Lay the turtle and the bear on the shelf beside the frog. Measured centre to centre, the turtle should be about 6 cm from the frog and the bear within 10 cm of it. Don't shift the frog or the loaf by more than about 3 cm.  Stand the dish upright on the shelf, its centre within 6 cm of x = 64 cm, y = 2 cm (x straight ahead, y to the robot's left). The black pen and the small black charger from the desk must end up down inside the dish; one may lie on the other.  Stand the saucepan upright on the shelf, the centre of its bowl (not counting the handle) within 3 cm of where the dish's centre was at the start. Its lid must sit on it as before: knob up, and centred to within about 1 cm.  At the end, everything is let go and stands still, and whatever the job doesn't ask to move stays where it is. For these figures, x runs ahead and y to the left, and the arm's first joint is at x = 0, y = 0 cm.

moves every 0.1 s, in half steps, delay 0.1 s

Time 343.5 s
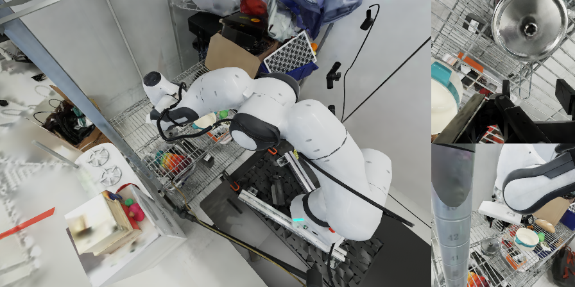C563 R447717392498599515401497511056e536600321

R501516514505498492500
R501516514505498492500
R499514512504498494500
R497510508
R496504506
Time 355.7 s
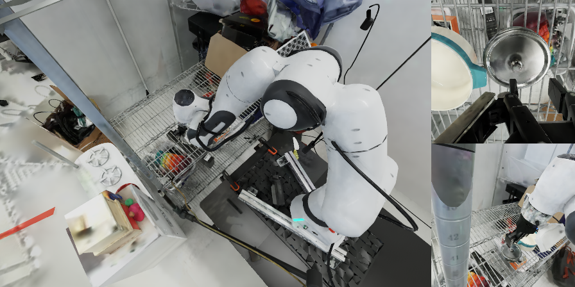C563 R469717371488598516430503429040e552577320

R553476434495494488500
R555476430495494488500
R560476422495492488500
R549478435497494490500
R549478435497494490500
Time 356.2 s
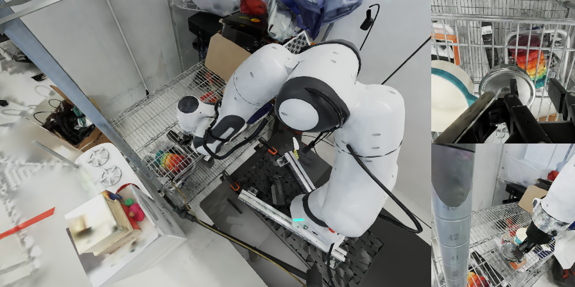C563 R477715357493599512433505426040e556570315

R551478431497494488500
R556478424495492488500
R544480439497494490500
R545480437497494490500
R547480435497496490500
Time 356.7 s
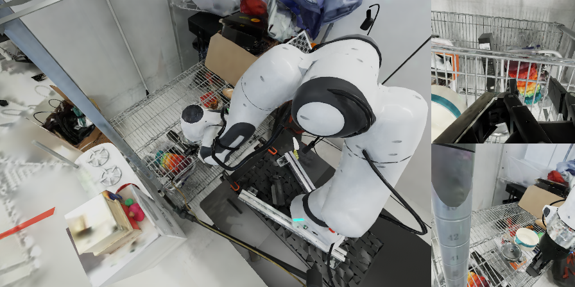C563 R485713345498599510437506422040e560564309

R551480425495494488500
R540482439497496490500
R543480437497498490500
R543482433497498490500
R548482423495498490500
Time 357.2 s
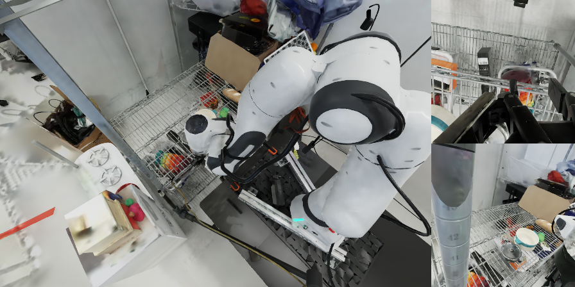C563 R494713332503600508442508419040e564560304

R537482436497500492500
R539482435497498492500
R541482433497498490500
R545484425495498490500
R534484440497500492500
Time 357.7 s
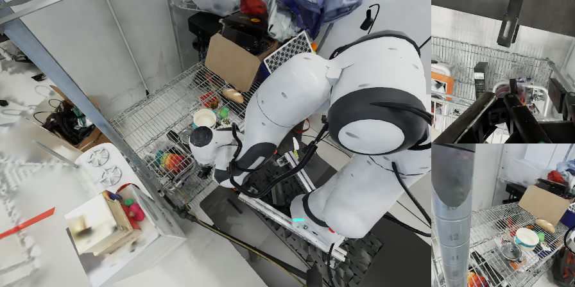C563 R502713319508600505446509416040e567557299

R534484438497498492500
R537486434497498492500
R541486425497496490500
R530486438497498492500
R530486438497498492500
